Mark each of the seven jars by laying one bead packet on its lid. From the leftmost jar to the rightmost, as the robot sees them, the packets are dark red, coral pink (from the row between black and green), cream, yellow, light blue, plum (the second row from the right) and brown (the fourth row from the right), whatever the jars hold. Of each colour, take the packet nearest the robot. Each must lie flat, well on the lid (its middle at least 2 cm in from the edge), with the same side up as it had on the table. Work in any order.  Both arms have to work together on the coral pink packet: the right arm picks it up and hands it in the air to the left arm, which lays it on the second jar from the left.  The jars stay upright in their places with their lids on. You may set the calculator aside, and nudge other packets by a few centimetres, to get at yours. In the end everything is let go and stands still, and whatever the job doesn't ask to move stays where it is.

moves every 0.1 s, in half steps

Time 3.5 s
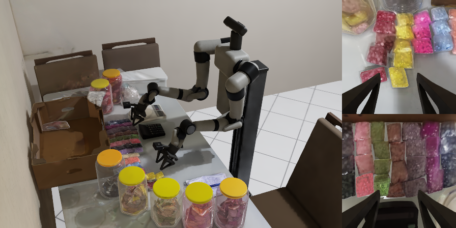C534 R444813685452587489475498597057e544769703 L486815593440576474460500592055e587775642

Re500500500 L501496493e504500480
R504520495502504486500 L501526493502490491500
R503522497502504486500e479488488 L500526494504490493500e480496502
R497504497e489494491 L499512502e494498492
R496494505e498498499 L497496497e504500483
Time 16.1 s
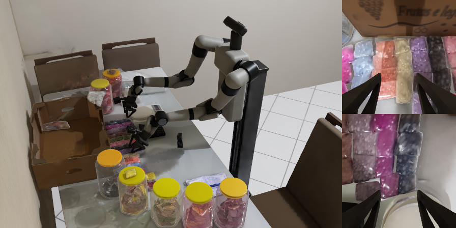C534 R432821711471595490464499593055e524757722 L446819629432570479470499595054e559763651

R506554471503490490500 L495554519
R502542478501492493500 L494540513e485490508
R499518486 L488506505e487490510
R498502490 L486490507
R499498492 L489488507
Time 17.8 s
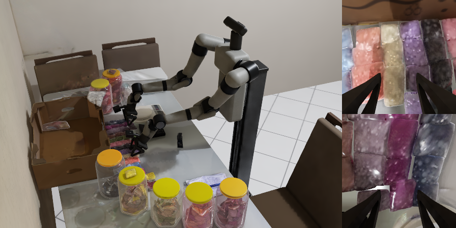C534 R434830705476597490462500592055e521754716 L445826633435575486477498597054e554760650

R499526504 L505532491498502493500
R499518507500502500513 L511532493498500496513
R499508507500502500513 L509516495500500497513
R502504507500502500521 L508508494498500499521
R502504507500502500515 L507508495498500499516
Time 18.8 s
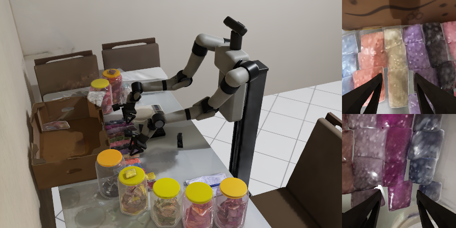C534 R432827706474596491463499593053e521755716 L445825632436575486478500598048e554760649

R510506501 L510512501
R507504501 L507508501
R506504502 L507508501
R507504501 L506508500
R504502501 L506506500
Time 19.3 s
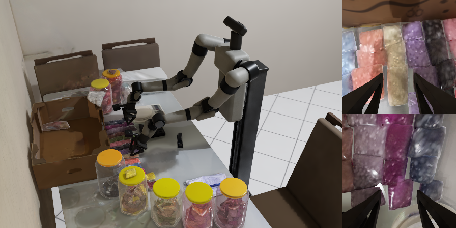C534 R433827706475596490463500593054e521755717 L445825632436576486478500598047e554760649

R504504501 L504506498
L504504498
L503504497
L503502497
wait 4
R500506503500500500495 L502508501500500497495
R500510506500500500495 L503514500501500496495
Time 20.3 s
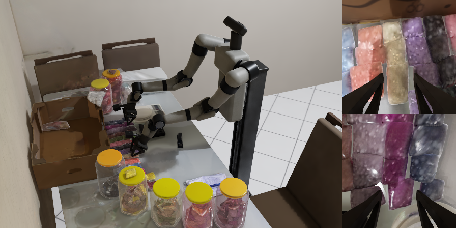C534 R433828707476596490463500593051e521755717 L447828632438577487479500598045e554760649

R499512504 L502518501501500496495
R495510503 L496508499
R494512500 L490504502
R492514501 L490504502
R492510501 L492502501
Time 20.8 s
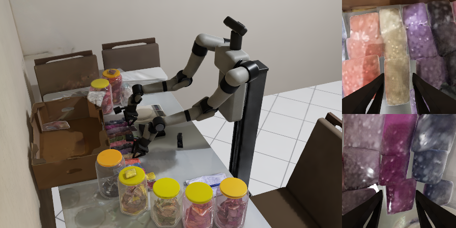C534 R434833707477597489462501593049e521754716 L448832632440579488479499598042e552759648

R493506502 L493500499
R493500505502502504495 L496498499500498500495
R493500505502502504495 L496498499500498500495
R495500503502502501492 L497498500499500502492
R496500502502500501492 L497498503499500502492
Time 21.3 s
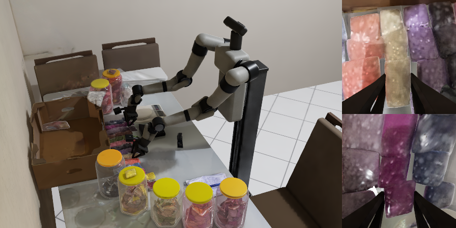C534 R434834707476597490463501593039e521754716 L447832632440579487478499598033e551758648

R495498503500500503492 L494496500499500502492
R495496503500500503493 L496496499499500502493
R497500503502502501495 L497496500500500500494
R497498503 L499498502500500500495
R494496500 L499498502500500500506
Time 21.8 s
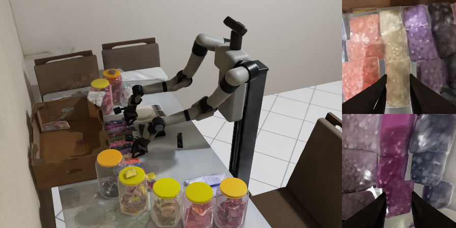C534 R434834707476597490463500593035e521754715 L447832632440579487478499598031e551758648

R496498499500500500506
hold
hold
hold
hold
R502470501 L500468497
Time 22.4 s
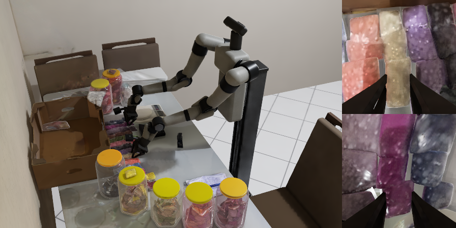C534 R434833707476597490464500593035e521755716 L447831632440579487478500598031e552759648

R500440500499500502500 L502438494
R495410506497506513500 L513412466500494503500
R493398512494512523500 L532412440502488501500
R495394519489518532500 L547418422501486498500
R491390532488524539500 L551418417503488497500
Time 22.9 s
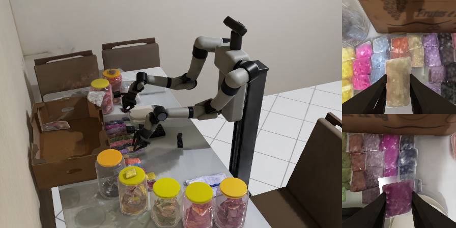C534 R429806710454588489473498596035e529761719 L453808618441579480469501595031e558763648

R479388537491528539500 L547416409502488501500
R470388527489526535500 L547420404499488504500
R454394545493526528500 L550430391496490507500
R439392561496524523500 L553438387497492510500
R422400571499522520500 L555448382495492509500
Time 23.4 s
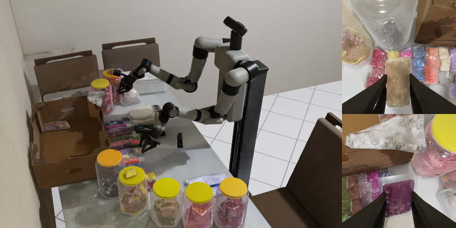C534 R418780724432573498497500600035e528760713 L466789591440575472458500591031e564767639

R415408577500522518500 L555452382494494510500
R412438583500518516500 L555450382494494513500
R409456583500514516500 L556452383494494510500
R418476580500510513500 L554456383496496507500
R424480575501508511500 L552454382496496507500
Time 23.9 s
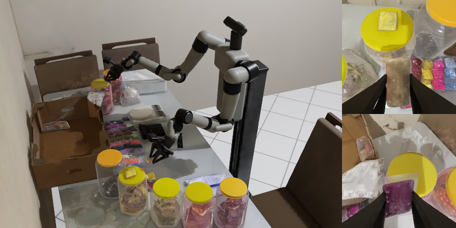C534 R398772745424565508511501599035e513745714 L481779559436568465451500587031e570767623

R441496558502506510500 L555464379501494498500
R457508542501504508500 L552476382505496491500
R478520523 L547490391507498485500
R493522515 L547496401510496482500
R496508507 L533512426509498486500
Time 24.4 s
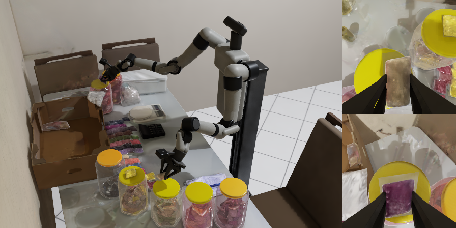C534 R390778751422562510513501599035e508735718 L494776532446576465446500584031e573759604

R496494505 L523520441506498490500
R498494506 L509532471504502495500
R498494506 L502536491
R499494504 L499520502
R499492504 L500512503
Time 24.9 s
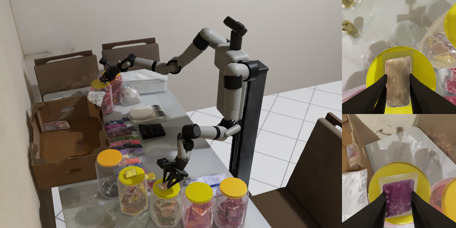C534 R390778752422562510513501599035e508734718 L497782526449579466446501584031e573757601

R499496504 L497504503
R500498503 L496502502
R500496503
hold
hold
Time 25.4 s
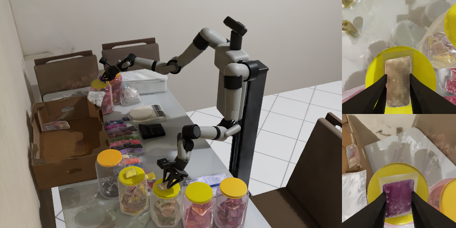C534 R390777752422561510514501599035e508734719 L496783526449579466446501584031e573757601

hold
hold
hold
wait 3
R498498499500500500525 L500498500500500500531
R498498499500500500525 L500498500500500500531
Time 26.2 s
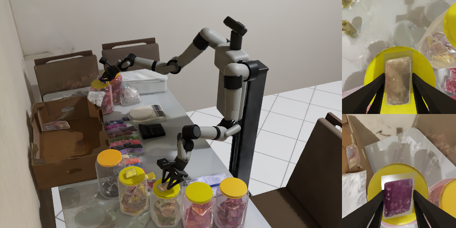C534 R390777752422561511514501599050e508735718 L496783526448579467447500585049e574757601

R500498500500500500516 L500496500500500500520
R500494500 L501494498
R519478493 L511474517
R538462485500500497500 L523452535497498503500
R555478444499494492500 L489458572491500511500
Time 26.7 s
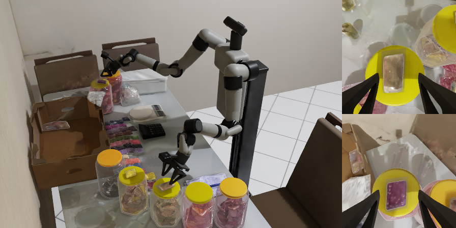C534 R394767752421560512515500599059e511741716 L497775531445576465447500585060e575759604

R567508407499488483500 L460488604489500517500
R570528376497484479500 L438522630493500515500
R569526378497486479500 L436528626493498515500
R569538386498486480500 L439538616495496509500
R567548386500484482500 L442552613
